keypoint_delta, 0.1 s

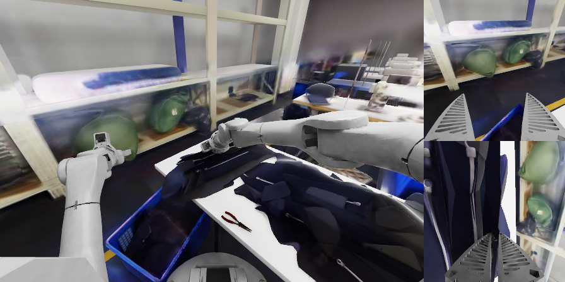R 5 503 793, -19 68 71, -41 -71 57, 11. L -449 445 653, -36 45 81, 92 2 40, 119. Base. Camera 582, 0 50 87, 100 0 0

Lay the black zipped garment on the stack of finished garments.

R490505500496493505505508493 L500500500500500500500500500 B500500500
